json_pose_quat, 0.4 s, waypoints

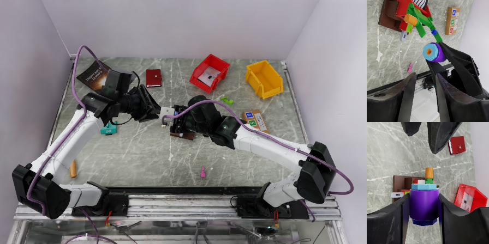R 277 18 202, 53 67 -52, 78 -15 60, 40. L 266 93 249, 48 -59 -65, 16 -67 72, 32. Camera -200 28 953, 52 -3 -85, 0 -100 3
{"right": {"position": [0.277, 0.018, 0.202], "rotation": [0.029, -0.581, -0.652, -0.487], "gripper": 0.040}, "left": {"position": [0.266, 0.093, 0.249], "rotation": [0.367, 0.892, 0.173, 0.198], "gripper": 0.032}}

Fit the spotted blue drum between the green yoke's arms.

{"right": {"position": [0.285, 0.016, 0.197], "rotation": [0.022, -0.590, -0.643, -0.487], "gripper": 0.000}, "left": {"position": [0.291, 0.097, 0.225], "rotation": [0.350, 0.846, 0.367, 0.165]}}
